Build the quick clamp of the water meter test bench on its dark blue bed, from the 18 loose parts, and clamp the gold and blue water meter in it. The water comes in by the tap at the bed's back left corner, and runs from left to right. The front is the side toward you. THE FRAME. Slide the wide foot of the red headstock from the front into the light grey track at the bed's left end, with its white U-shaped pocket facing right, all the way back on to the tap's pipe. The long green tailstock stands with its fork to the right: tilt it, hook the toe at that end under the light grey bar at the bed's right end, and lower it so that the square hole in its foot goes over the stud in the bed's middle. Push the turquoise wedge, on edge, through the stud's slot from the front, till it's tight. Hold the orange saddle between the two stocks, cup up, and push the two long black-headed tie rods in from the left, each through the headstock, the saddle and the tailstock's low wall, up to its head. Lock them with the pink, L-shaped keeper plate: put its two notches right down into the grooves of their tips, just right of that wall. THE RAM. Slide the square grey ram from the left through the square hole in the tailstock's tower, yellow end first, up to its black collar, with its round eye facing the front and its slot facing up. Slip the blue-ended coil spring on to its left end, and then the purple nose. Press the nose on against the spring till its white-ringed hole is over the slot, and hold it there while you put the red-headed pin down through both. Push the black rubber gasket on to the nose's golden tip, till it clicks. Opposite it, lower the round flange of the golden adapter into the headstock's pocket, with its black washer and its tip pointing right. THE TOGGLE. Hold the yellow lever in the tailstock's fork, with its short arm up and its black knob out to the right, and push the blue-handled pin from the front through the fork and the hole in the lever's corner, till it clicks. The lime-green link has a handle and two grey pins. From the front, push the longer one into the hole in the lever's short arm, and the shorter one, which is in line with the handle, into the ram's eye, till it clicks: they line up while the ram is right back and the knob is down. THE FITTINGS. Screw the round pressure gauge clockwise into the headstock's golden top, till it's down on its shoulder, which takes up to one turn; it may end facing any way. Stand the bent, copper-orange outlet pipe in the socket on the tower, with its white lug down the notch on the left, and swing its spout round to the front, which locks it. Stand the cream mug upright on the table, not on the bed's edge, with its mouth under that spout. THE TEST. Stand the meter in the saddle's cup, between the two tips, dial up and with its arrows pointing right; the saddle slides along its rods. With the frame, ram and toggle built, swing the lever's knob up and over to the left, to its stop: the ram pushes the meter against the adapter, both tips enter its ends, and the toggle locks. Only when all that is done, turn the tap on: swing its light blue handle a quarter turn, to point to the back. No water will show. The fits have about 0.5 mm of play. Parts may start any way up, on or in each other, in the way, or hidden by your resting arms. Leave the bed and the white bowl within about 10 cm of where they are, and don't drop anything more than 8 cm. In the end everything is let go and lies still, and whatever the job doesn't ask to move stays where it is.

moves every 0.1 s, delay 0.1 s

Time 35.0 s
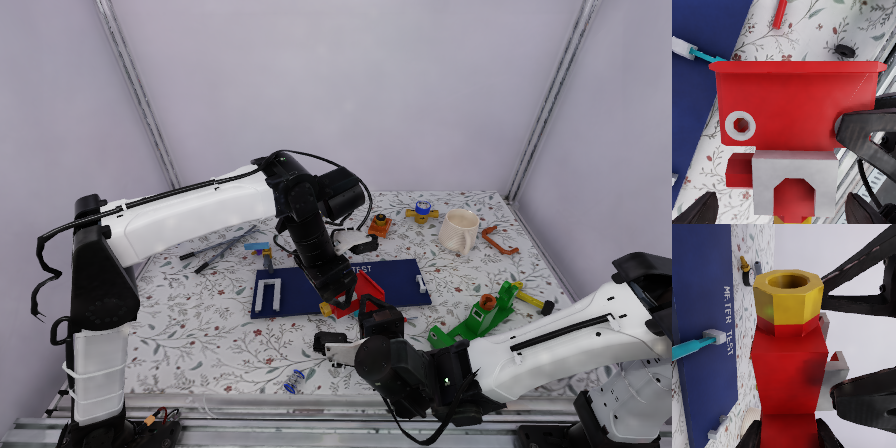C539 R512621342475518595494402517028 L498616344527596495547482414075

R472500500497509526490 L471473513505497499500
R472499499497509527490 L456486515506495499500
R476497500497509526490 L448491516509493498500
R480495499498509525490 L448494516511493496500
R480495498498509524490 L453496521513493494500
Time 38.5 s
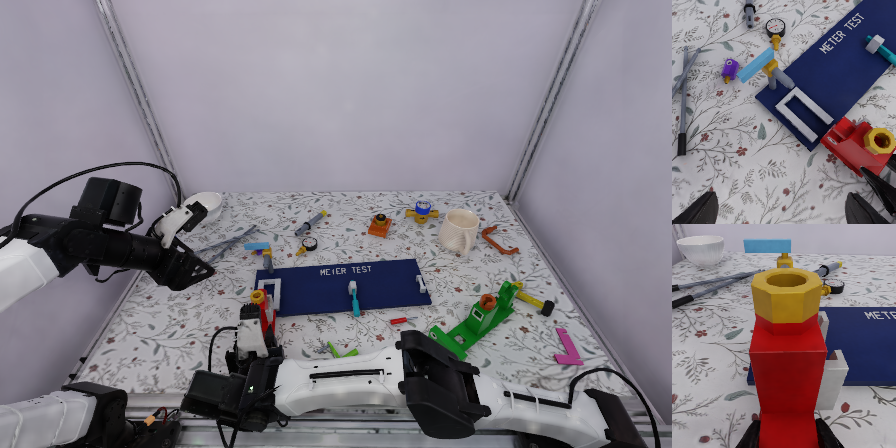C539 R459647345491528596600498510028 L432613360544574550575500434075

R499502498503502501490
R500497498503501500490
R501493498503501500490
R501494498
R501494498503501500490
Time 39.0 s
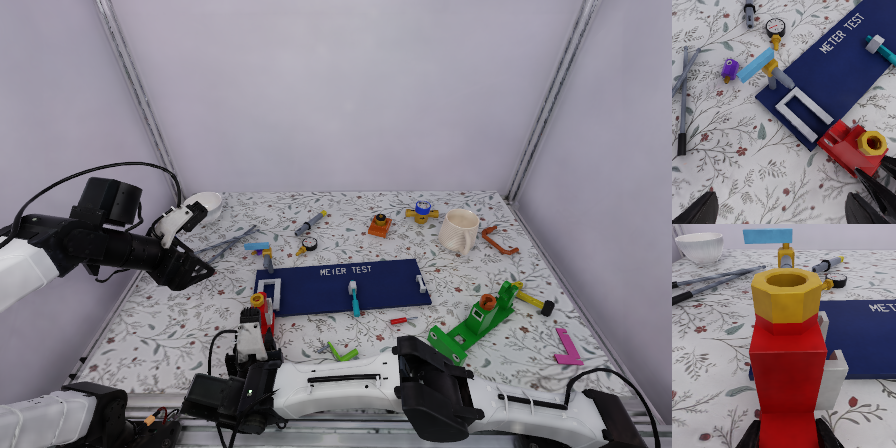C539 R459650345492528596600499509028 L432613360544574550575500434075

R501494498503501500490
R501493498
R501494498
R501494499
R502494500503502500490
R502494501
R501495501
hold
R501504500
R501505499
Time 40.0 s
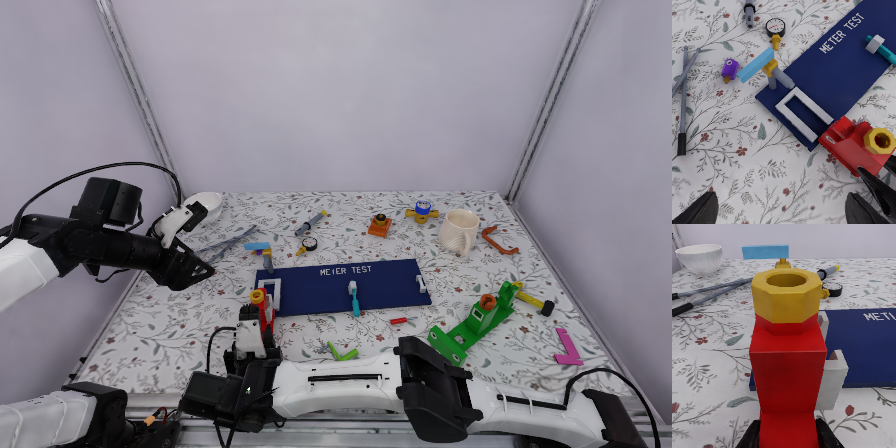C539 R459647346493525597600500507028 L432613360544574550575500434075

R500503499
hold
R499497500
R498498500
R499498499
R499498499
R499498499
R498500499500503502490
R499502500501503504490
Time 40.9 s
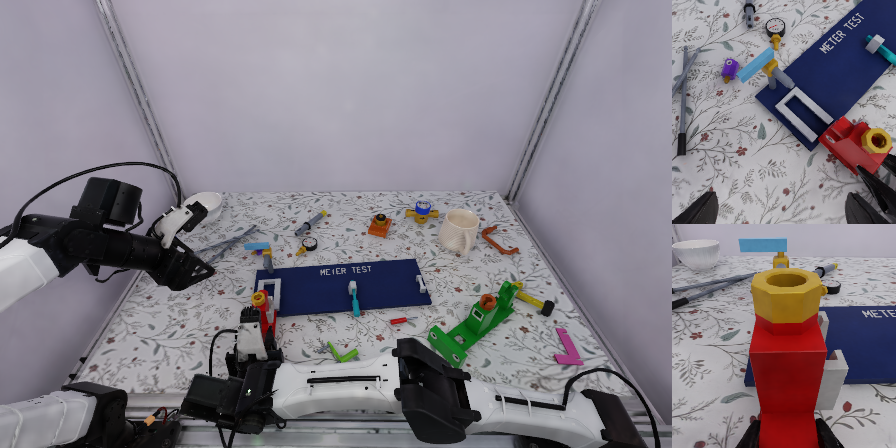C539 R459648346494525597600499507028 L432613360544574550575500434075

R501504500501503503490
R508512500501502496490
R507511500500501495490
R505507500500501497490
R504504500
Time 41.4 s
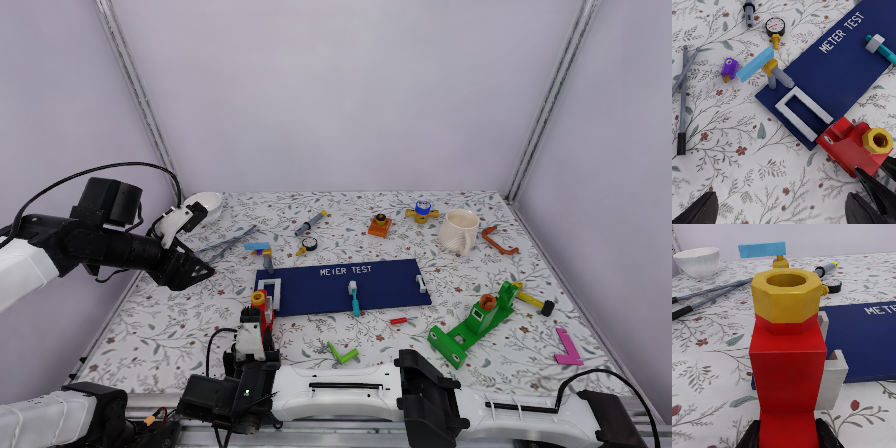C539 R458648346494524597600504505028 L432613360544574550575500434075

R503504501
R502504501
R502503501
R501502500
hold
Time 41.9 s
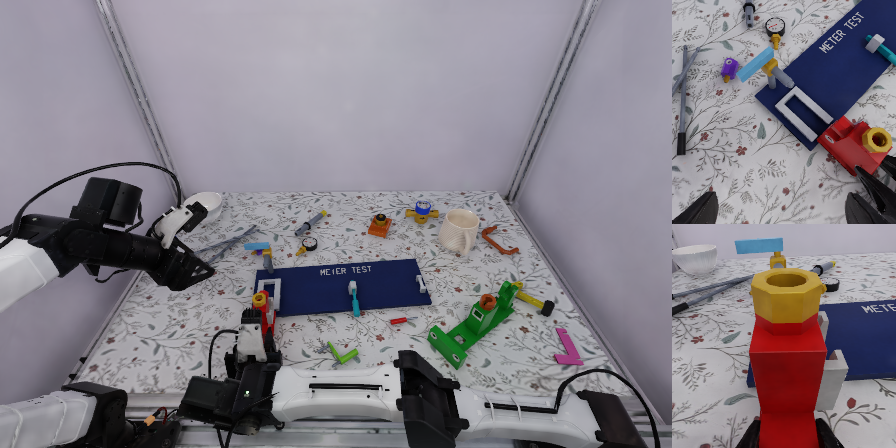C539 R459649346495525597600503504028 L432613360544574550575500434075

hold
hold
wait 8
R498501500499498498490
R499501501500495499490
R498502501499490498490
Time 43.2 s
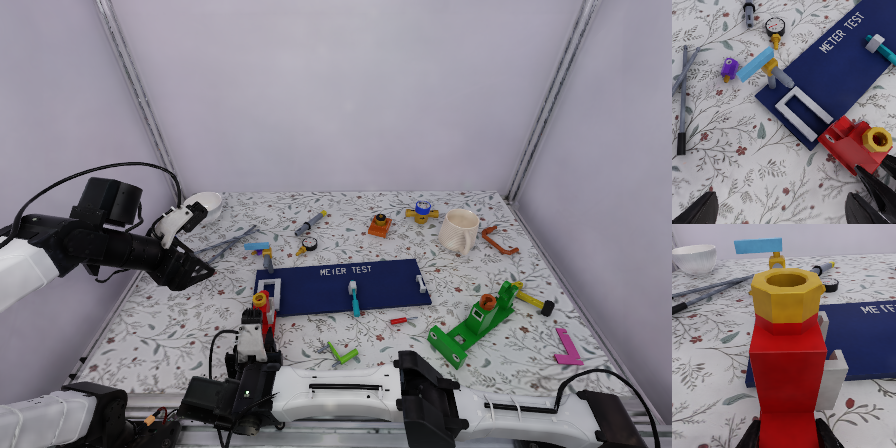C539 R459649346495524597600502504028 L432613360544574550575500434075

R500501501499488498490
R496493500495485501490
R486494502493486505490
R484495503494488506490
R487495503493490504490
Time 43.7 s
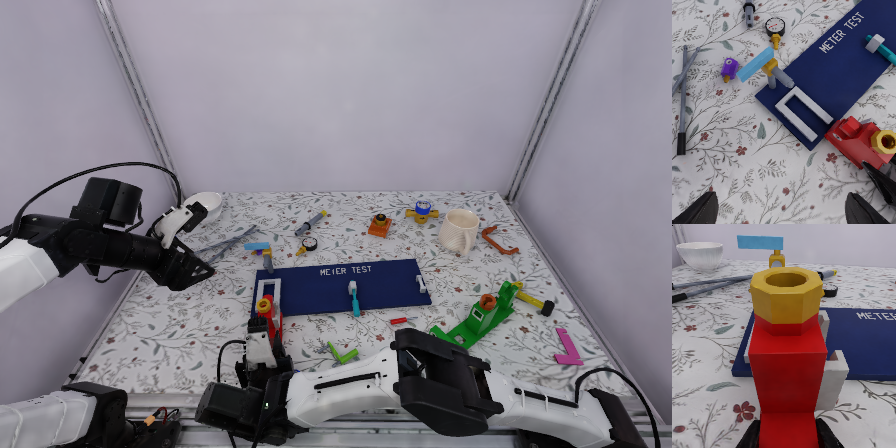C539 R463651345490520598599496511028 L432613360544574550575500434075

R491495503493491502490
R491495503493491502490
R492495503493492501490
R492495503493492501490
R492495503493493501490
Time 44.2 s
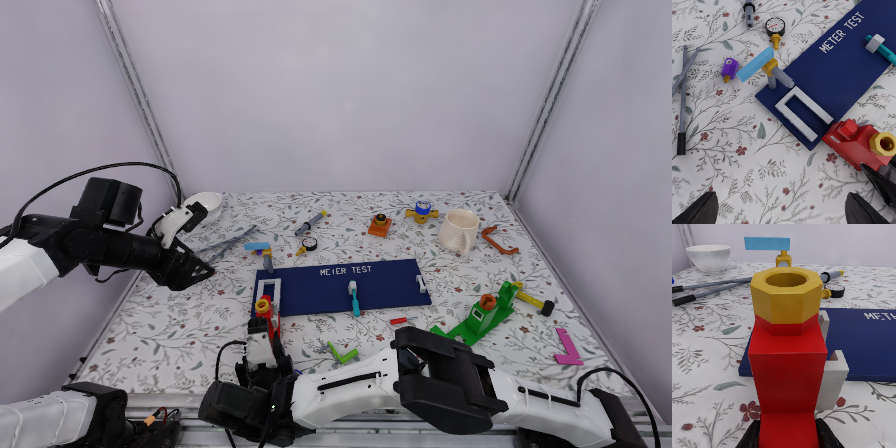C539 R462652345487519597599497513028 L432613360544574550575500434075

R492495503493493501490
R492496503493494502490
R493497502495495502490
R495498501496496502490
R496499498498498501490
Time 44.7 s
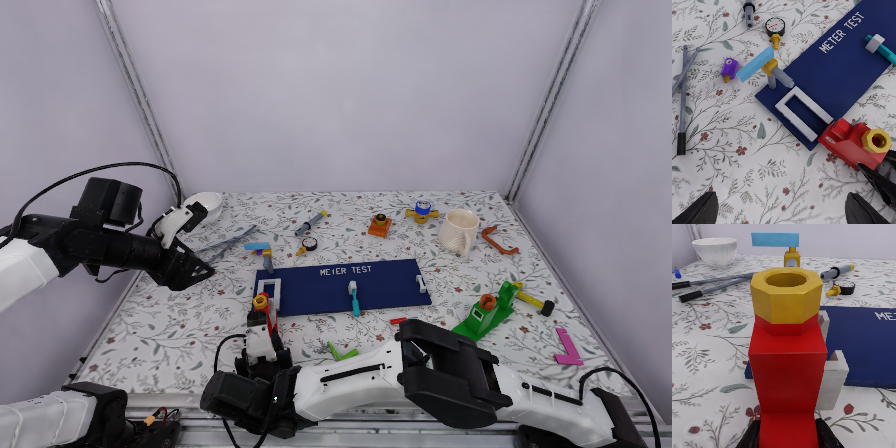C539 R461651346483524596598498518028 L432613360544574550575500434075

R497500496
R498500496
R498500497
R498500497
R498500498
R499500498
hold
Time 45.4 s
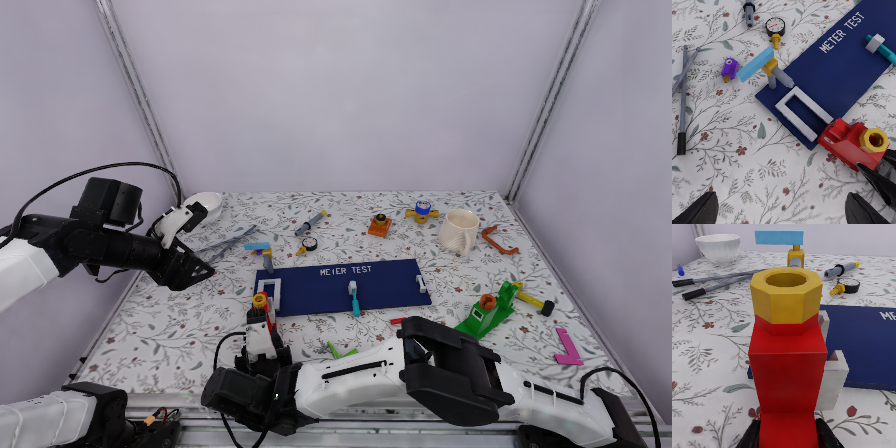C539 R460650346482526595598498519028 L432613360544574550575500434075

hold
hold
R501500498502505500490
R501499496502509500490
R500501495502510500490
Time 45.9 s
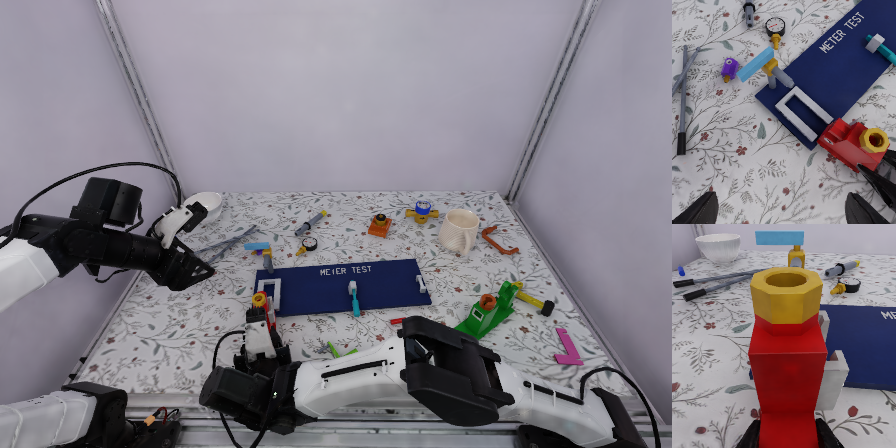C539 R459649346482527595598501519028 L432613360544574550575500434075

R504512494503511496490
R512523495503510491490
R515523498503508489490
R519517501503506489490
R518510502504505490490
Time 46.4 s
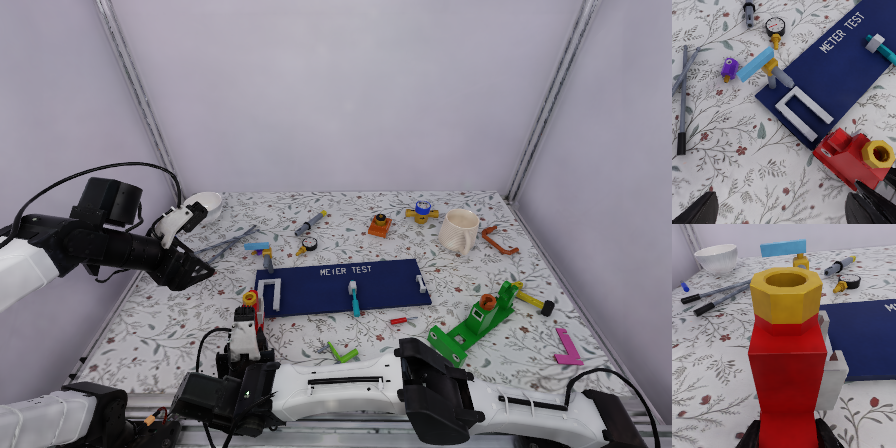C539 R455647344487528595599507511028 L432613360544574550575500434075

R513504503505504493490
R510502503505504495490
R508502503505503496490
R508503503505503496490
R508507503505503495490
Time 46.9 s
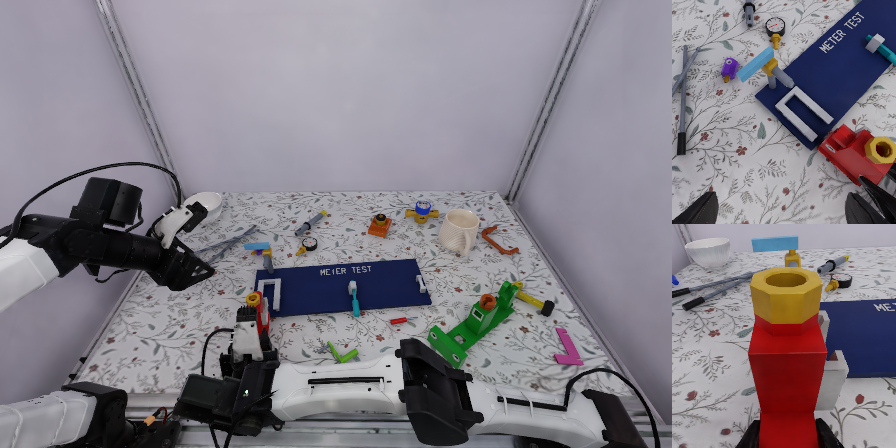C539 R457647344489529595599504510028 L432613360544574550575500434075

R508507503505503495490
R507507502504502496490
R505508501502501496490
R503507500501501497490
hold
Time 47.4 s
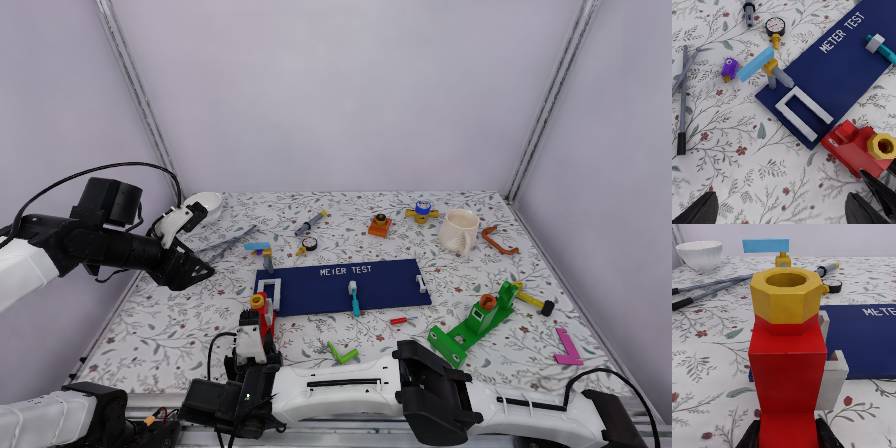C539 R459649344493525597600499507028 L432613360544574550575500434075

R498497500
R499496500
R499496500
R499497500
hold
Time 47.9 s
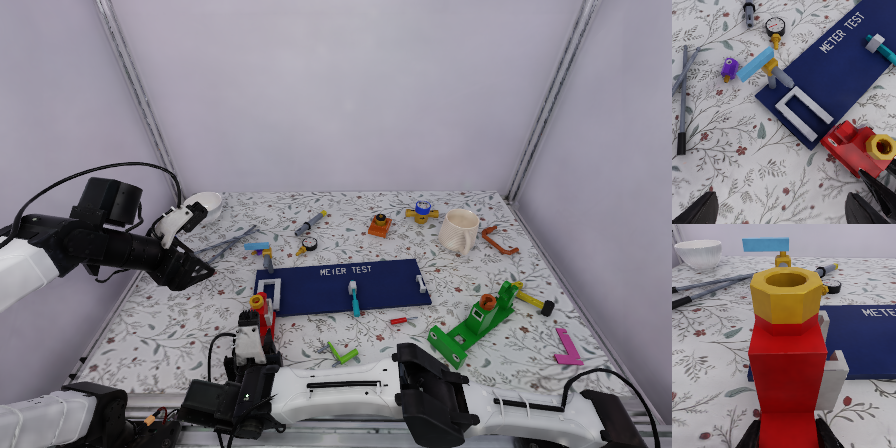C539 R459648344494525597600498507028 L432613360544574550575500434075

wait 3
R500502500
R500502500
hold
hold
R500502503
R501502506499499500490
R501502506
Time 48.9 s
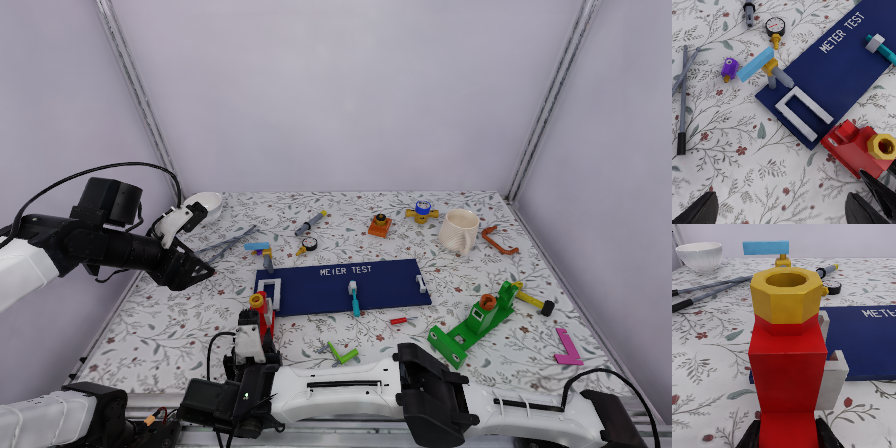C539 R459648344493525597600500507028 L432613360544574550575500434075

R500498503
R497488504496498501490
R498488505496498500490
R498488505496498500490
R498488504496498500490
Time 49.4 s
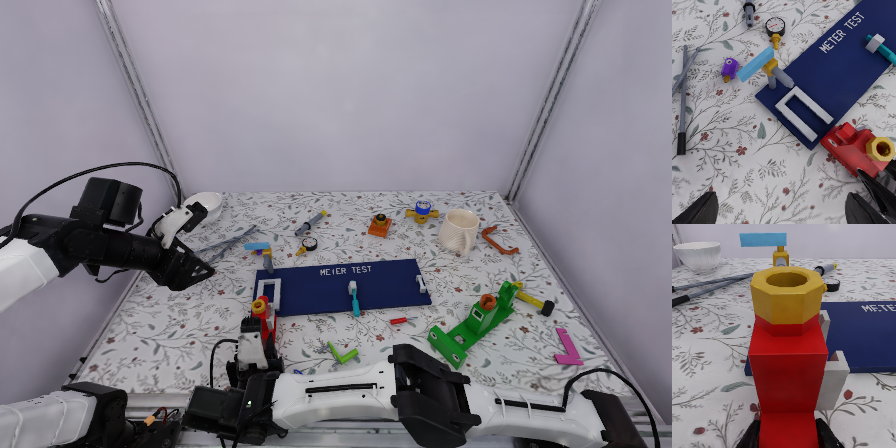C539 R459651344494522597600499507028 L432613360544574550575500434075

R498489504496499501490
R498490504496499501490
R498491502
R498492500
R498493498
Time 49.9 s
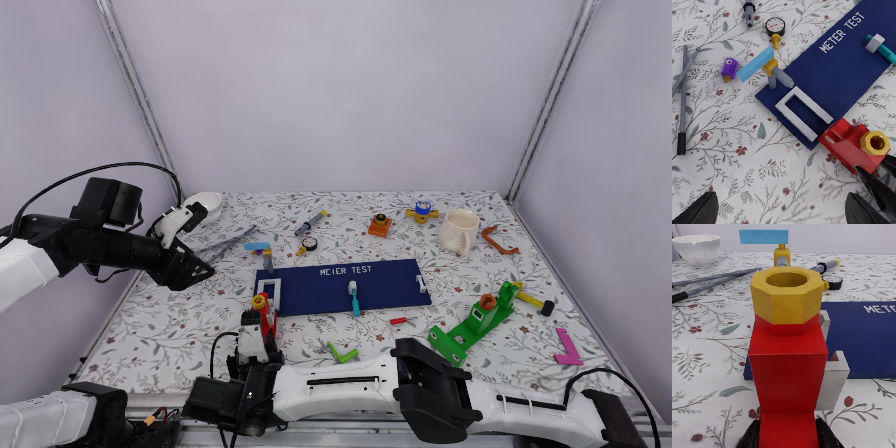C539 R459650346493526596600498508028 L432613360544574550575500434075

R498494497
R498494497
R498494497
R499496498
R500499498
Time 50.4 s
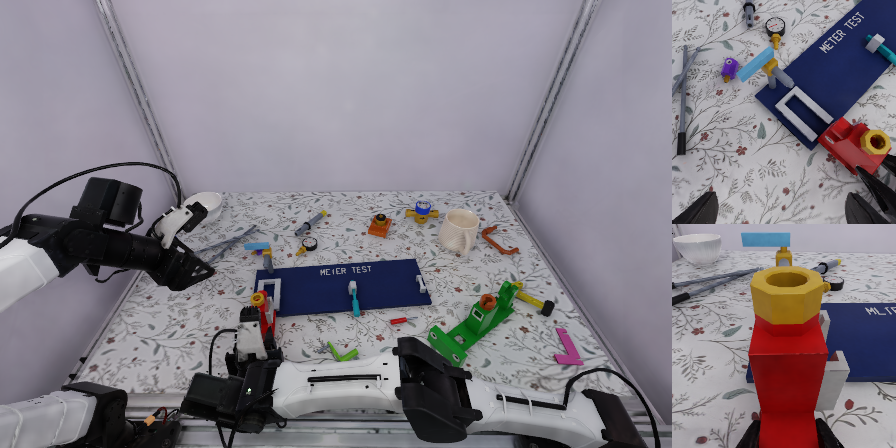C539 R459649346493527596600498508028 L432613360544574550575500434075

hold
hold
R500502500500496501490
R499503501499492500490
R499502501499490501490
R491498500499490505490
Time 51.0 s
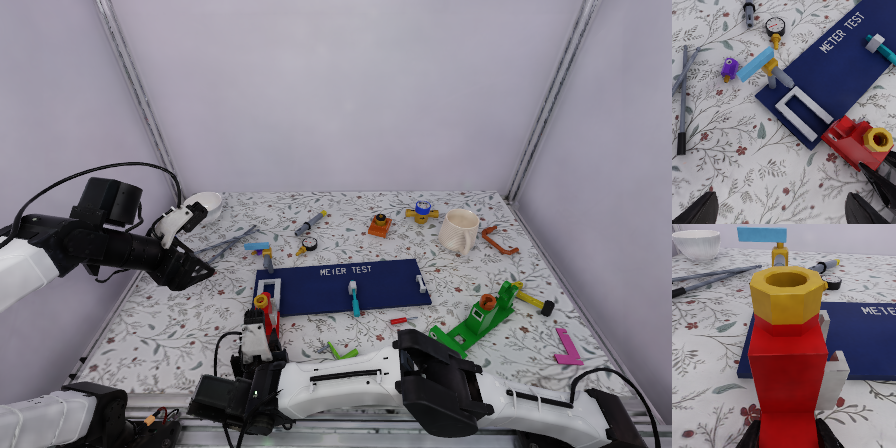C539 R462650345491527596599495511028 L432613360544574550575500434075

R490502500499492505490
R492506501499493503490
R495508501498495501490
R497507502498496500490
R496504502498497501490
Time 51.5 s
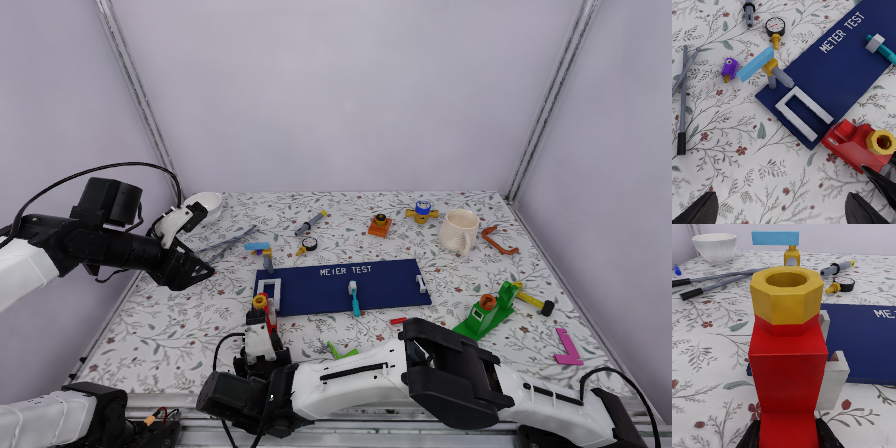C539 R461649345484527595598498517028 L432613360544574550575500434075

R497503502499497501490
R497504503
R498505503
R497505503
R498505502
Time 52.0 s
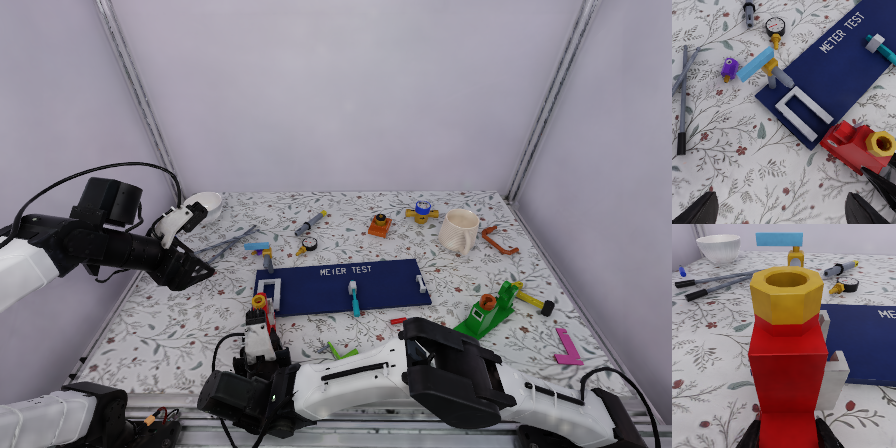C539 R460649345482527595598499519028 L432613360544574550575500434075

R499503502
R500502501
hold
hold
hold
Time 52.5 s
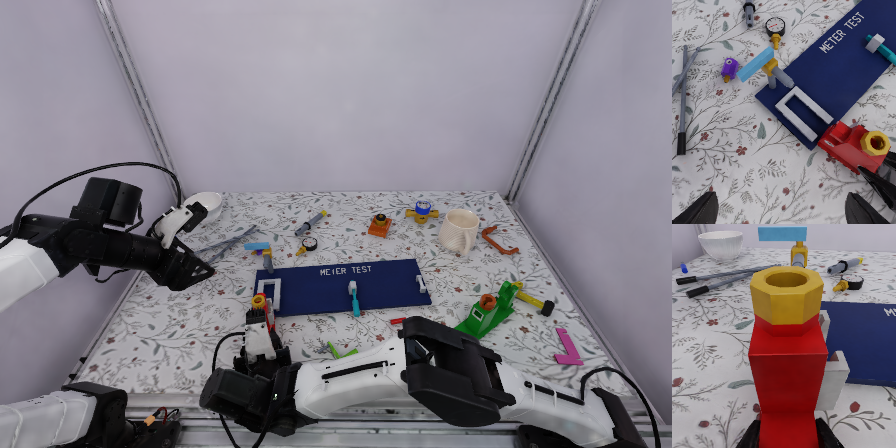C539 R460650345481528594598500520028 L432613360544574550575500434075

R500500503
R500499506
R500499507
R500499507
R501499505500501501490
R502499503
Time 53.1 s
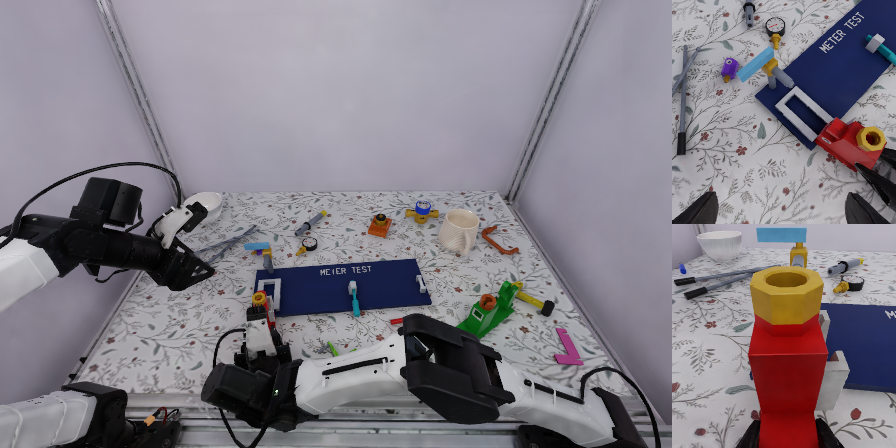C539 R460650347481528594598500520028 L432613360544574550575500434075

R505499502
R508500502
R507500502
R505500502500500500490
R506501503
